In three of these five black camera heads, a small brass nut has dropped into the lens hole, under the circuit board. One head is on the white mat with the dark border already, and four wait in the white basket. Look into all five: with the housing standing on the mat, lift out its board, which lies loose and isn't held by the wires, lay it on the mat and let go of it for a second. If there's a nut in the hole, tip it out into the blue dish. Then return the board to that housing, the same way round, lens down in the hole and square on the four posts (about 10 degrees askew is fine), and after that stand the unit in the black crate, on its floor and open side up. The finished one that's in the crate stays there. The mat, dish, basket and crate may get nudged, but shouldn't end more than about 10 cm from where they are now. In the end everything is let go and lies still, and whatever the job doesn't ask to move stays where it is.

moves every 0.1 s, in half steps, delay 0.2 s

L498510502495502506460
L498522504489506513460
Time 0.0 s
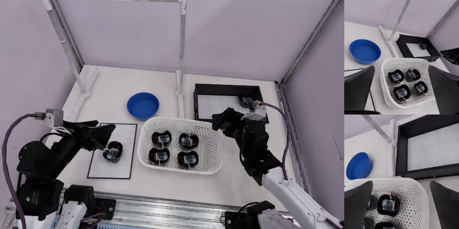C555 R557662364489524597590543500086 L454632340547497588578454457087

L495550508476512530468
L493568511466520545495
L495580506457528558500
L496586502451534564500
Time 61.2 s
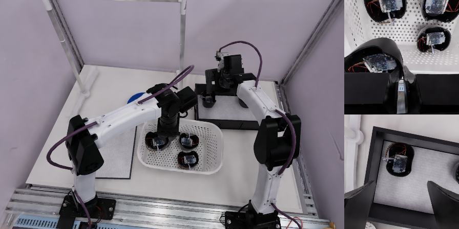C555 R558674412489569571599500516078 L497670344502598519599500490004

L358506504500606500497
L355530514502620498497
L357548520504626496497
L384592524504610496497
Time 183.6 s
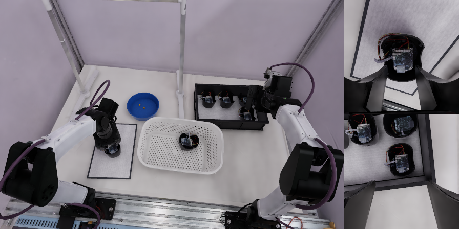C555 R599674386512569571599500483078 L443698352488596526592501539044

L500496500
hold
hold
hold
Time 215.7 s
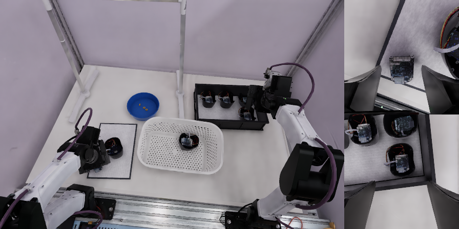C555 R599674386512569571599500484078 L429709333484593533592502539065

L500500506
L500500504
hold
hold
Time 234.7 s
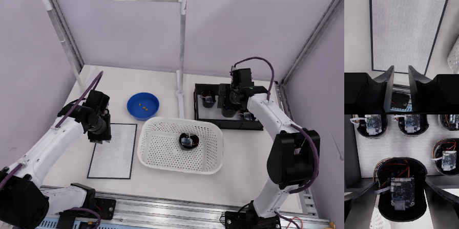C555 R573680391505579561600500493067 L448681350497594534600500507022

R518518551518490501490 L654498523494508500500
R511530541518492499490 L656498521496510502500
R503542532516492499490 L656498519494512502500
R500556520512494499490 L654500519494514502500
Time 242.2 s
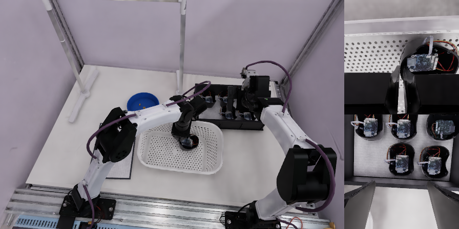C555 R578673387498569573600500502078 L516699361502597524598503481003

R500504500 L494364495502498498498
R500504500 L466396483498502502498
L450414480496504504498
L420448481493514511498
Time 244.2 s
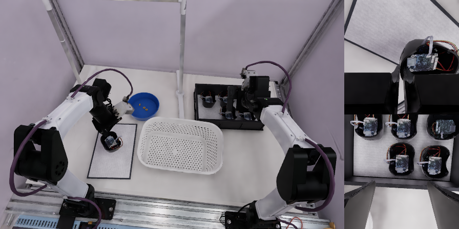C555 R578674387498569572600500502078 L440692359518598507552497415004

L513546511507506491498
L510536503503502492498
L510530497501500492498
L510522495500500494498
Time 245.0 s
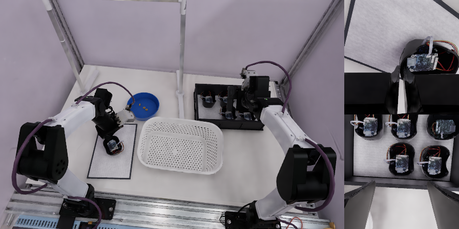C555 R578674387498569572600500502078 L441701360520597512547501412004

L509508493498498494498
L507508493498498494498
L505506494
L504502498
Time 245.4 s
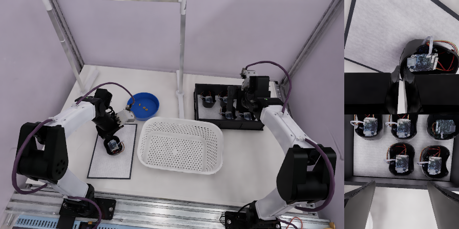C555 R578674387498569572600500502078 L441701360521597511547500412004

hold
hold
hold
hold
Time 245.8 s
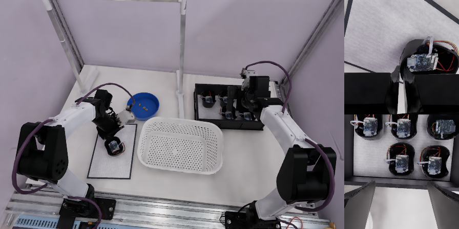C555 R578674387498569572600500502078 L442702360523597511547499412004

hold
L498500500500500502514
L498500500500500502512
L500500500500500502510
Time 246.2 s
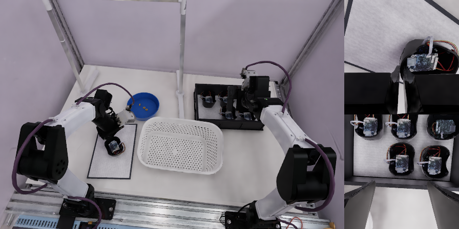C555 R578674387498569572600500502078 L442702360523597511548499412004

hold
hold
hold
L498488504506500500500
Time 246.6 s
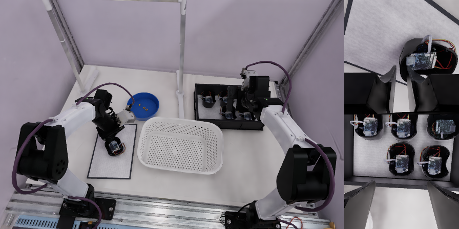C555 R578674387498569572600500502078 L442701360523597511548499412015

L497474506510500499500
L497448512522500498500
L499424516532500495500
L501420508532468497529
L502432498524436496529
L501462484510400495521
L502486478500378494500
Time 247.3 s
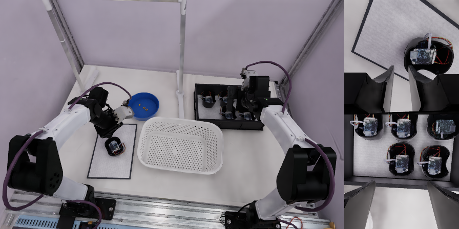C555 R578674387498569572600500502078 L442691361523593527557510418042

L500496478497362492500
L498496480499352490500
L496496480503348490500
L494496476507346491500
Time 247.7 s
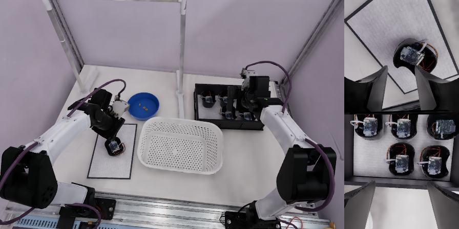C555 R578674387498569572600500502078 L444690357508594533592506461043

L492506475507362493500
L490516475506378496500
L487526483506414500500
L483534489506446503500
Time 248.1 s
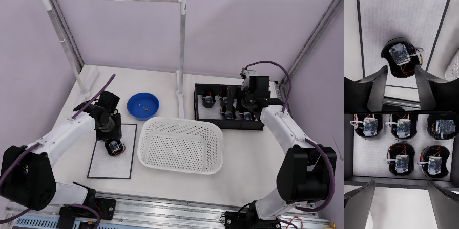C555 R578674387498569572600500502078 L446691354491594533597501524043

L486526495504472506500
L488514503507486507500
L493500513509492507500
L493498513507496507500
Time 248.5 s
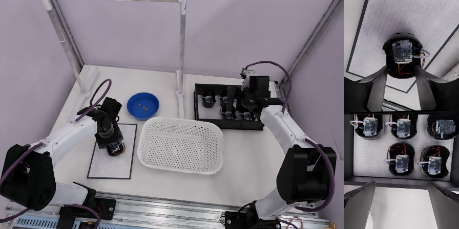C555 R578674387498569572600500502078 L445696352486595529589500545043

L493498509507498507500
L491498509505498508500
L493500507505500508500
L494500504502500506500
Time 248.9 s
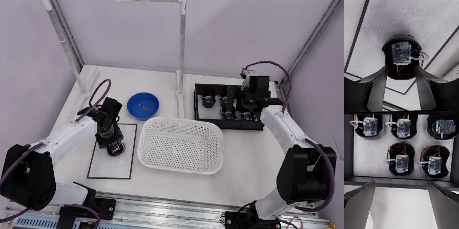C555 R578674387498569572600500502078 L445695353484594531589500546043

L496500502
hold
hold
hold
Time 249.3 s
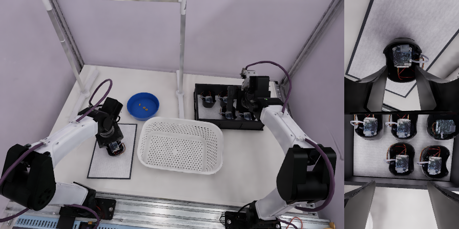C555 R578674387498569572600500502078 L444695353482593533589501546043

hold
L502510502506498498500
L504518504512498497500
L504526506516496497500
L507524511520496496500
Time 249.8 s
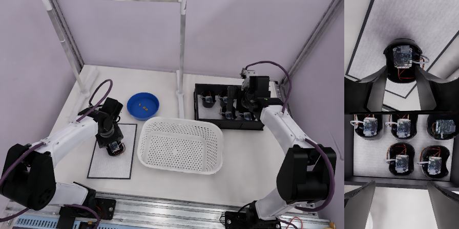C555 R578674387498569572600500502078 L444697353481593533589502547043

L508512519520496494500
L508508519518496495500
L505498518514498495500
L505494516512498497500
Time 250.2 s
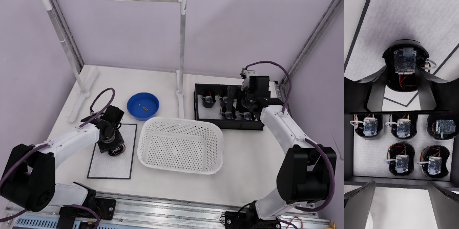C555 R578674387498569572600500502078 L444703352481591536588500547043

L505490512508498497500
L503490510508498497500
L502490506506500498500
L502490506
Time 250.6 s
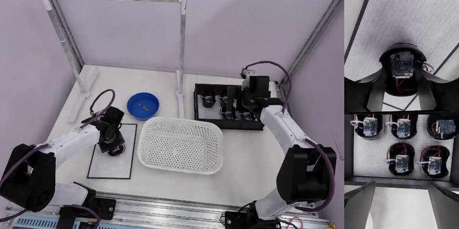C555 R578674387498569572600500502078 L444703353481591538588498548043

L502492504
L502494502
hold
hold
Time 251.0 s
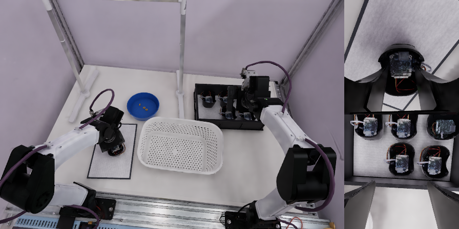C555 R578674387498569572600500502078 L444702354482590540588496548043

hold
L500506498496500500500
L498510496494500502500
L498516494492500503500
L497522492490500505500
L497526492488500505500
L497528490486500505500
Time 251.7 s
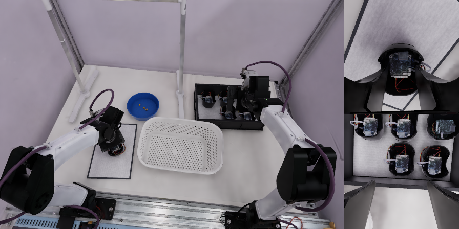C555 R578674387498569572600500502078 L444703354482590539588497548043

L497520492490500503500
L498514496492500503500
L498508498
L498508498
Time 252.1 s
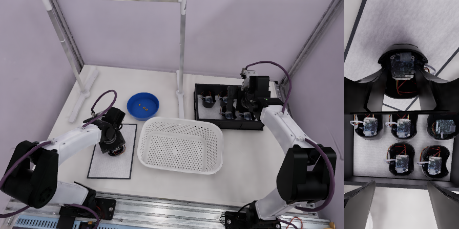C555 R578674387498569572600500502078 L444705353481591536588500548043

L500508498
L500508498
L498506498
hold
hold
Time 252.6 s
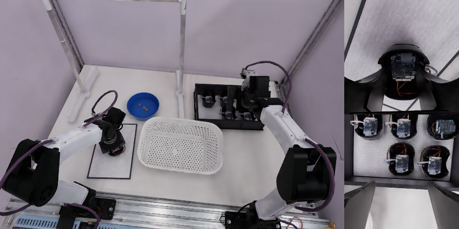C555 R578674387498569572600500502078 L444706353480592534588502548043

hold
L500498502500498500480
L500498500500500500480
L500498500500500500485
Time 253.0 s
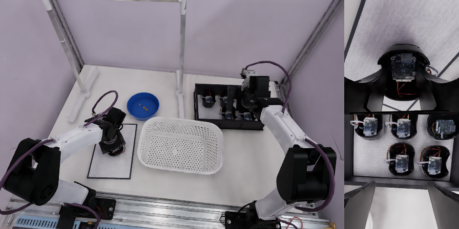C555 R578674387498569572600500502078 L444706353480592534588502548038

L500498500500500500489
L500498500500500500490
L500498500500500500490
L502490504504500498490
L502484506508500497490
L505464512515500493490
L505446518523498490490
L506418520535498485490
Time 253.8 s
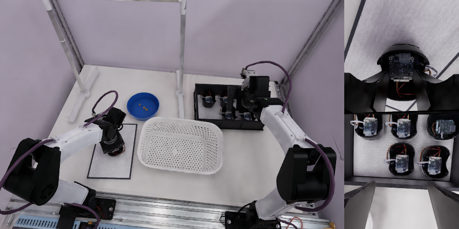C555 R578674387498569572600500502078 L444706353480592535588501548035

L505402516541498483490
L483430461515500489490
L462466409488502497490
L447510364460504503490
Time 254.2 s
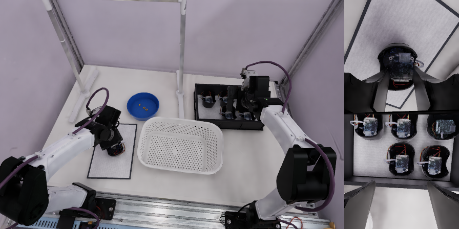C555 R578674387498569572600500502078 L445693355486585551587486547035

L441538340444506507490
L455568363448508506490
L471586394458508505490
L491588435472508502490
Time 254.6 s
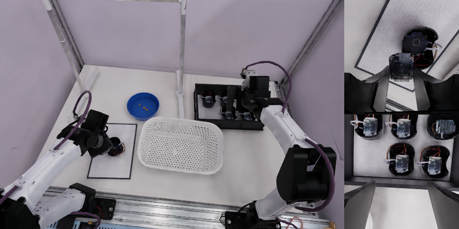C555 R578674387498569572600500502078 L436693339484591538586495550035

L499578466484508499490
L505554490496506496490
L508538503501504494490
L509526507503504494490
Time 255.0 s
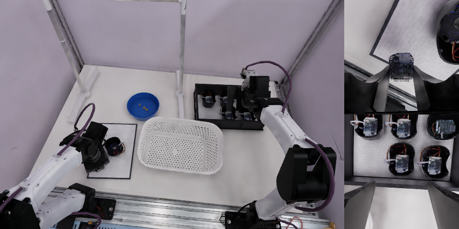C555 R578674387498569572600500502078 L433704329481595525587504549035

L508524505503504494490
L506526501501504494490
L506526498
L506520498
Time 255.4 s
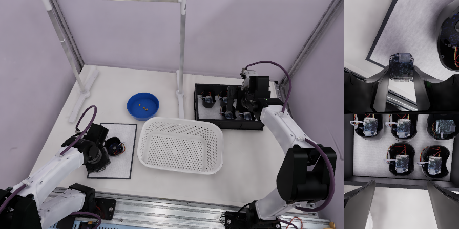C555 R578674387498569572600500502078 L434707331482594527588503548035

L508516497
L508514495
L506514496
L505514494
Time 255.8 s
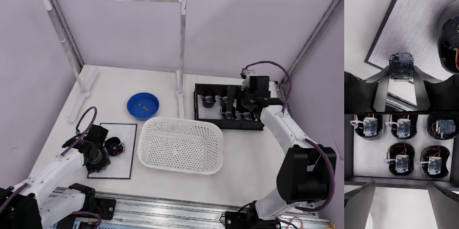C555 R578674387498569572600500502078 L434707331483594528587502548035

L505512494
L504506498
hold
hold
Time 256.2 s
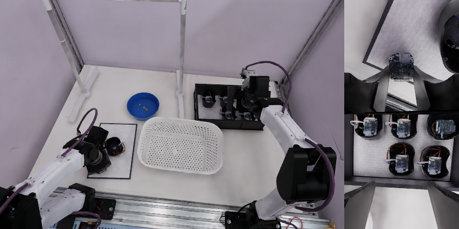C555 R578674387498569572600500502078 L434709330484595527588501547035

hold
hold
hold
L498500498498498502518
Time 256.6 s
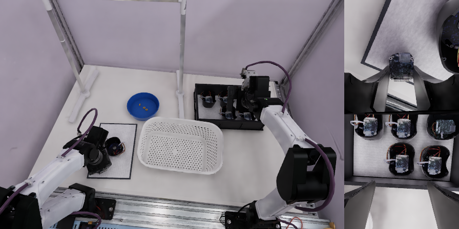C555 R578674387498569572600500502078 L435709330485595528588500547035

L498500498498498502518
L498500498500498502516
hold
hold
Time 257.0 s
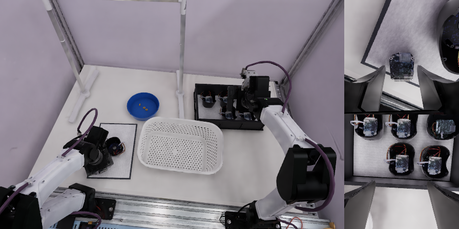C555 R578674387498569572600500502078 L435709330485595527588501547051

hold
hold
hold
hold
hold
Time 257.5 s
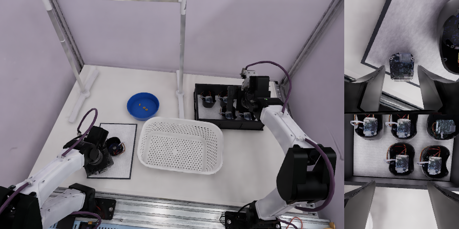C555 R578674387498569572600500502078 L435709330485595528588500548051

hold
hold
hold
hold
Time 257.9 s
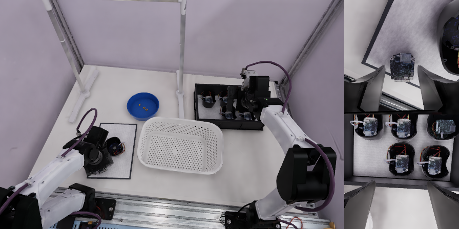C555 R578674387498569572600500502078 L434709331484595528588501548052

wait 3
L502500502498502500500
L502502504498504500500
L502502504
L502500504
L502498506
L502498506
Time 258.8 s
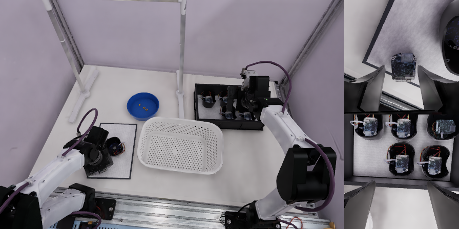C555 R578674387498569572600500502078 L434709330484595527588502548052

L502498506
L502498506
L505496508
L505496508
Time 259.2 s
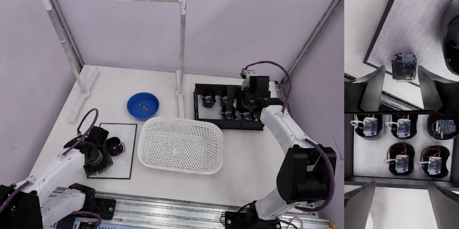C555 R578674387498569572600500502078 L434710330483595526588503547052

L505496508
L505496508
L505496508
L505496508
L502496506
L502496504
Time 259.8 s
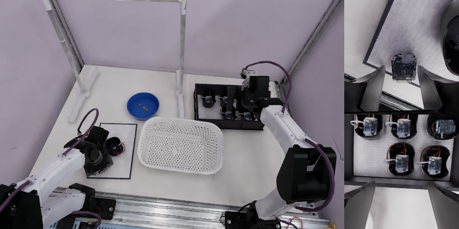C555 R578674387498569572600500502078 L434710330483595526588502547052

L502496504
L502496504
L502496504
L502498502
hold
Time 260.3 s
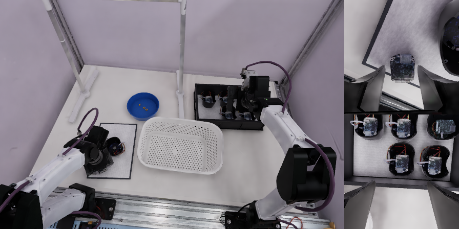C555 R578674387498569572600500502078 L434709331484595527588502547052

hold
hold
L500502500500500500472
L500502500500500500472
L500502500500500500479
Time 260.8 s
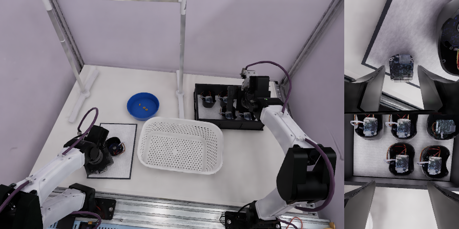C555 R578674387498569572600500502078 L434709331484595527588501547048

L500502500500500500489
L500500500500500500489
L500500500500500500489
L500486500
L500472500
L502432506504500498490
L505398508506500498490
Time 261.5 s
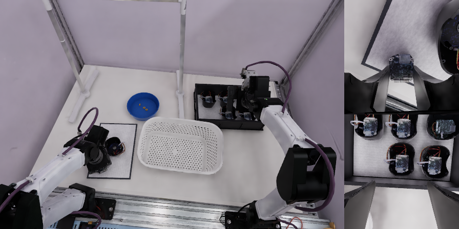C555 R578674387498569572600500502078 L435708332484595528588501547035

L526404544527498492490
L544430577543494488490
L549478582543490490490
L544500595542486493490
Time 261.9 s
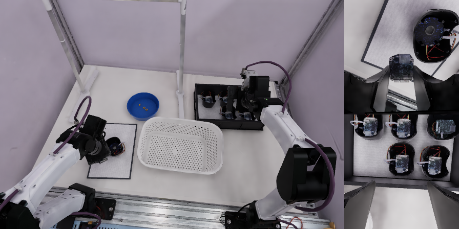C555 R578674387498569572600500502078 L439694339490591540589491544035

L524516576526486500490
L506530550508486505490
L494526525502488506490
L489516511502492506490
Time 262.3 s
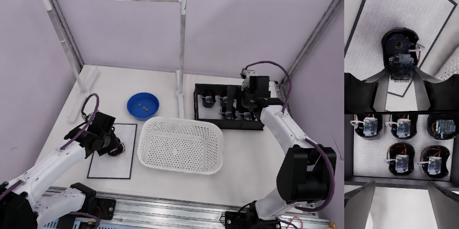C555 R578674387498569572600500502078 L446694350492586551588483544035

L489506507504492504490
L488504503504494504490
L486504501504494504490
L486504501504494504490
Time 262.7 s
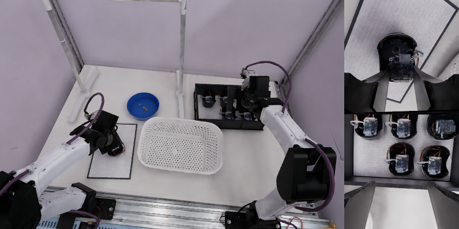C555 R578674387498569572600500502078 L446696351490586550588483545035

L488506499502494504490
L490506497500494504490
L494504497
L496502498
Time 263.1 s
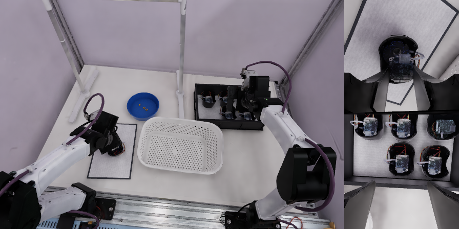C555 R578674387498569572600500502078 L445696352488585551587484546035

hold
hold
hold
L500510500494504502490
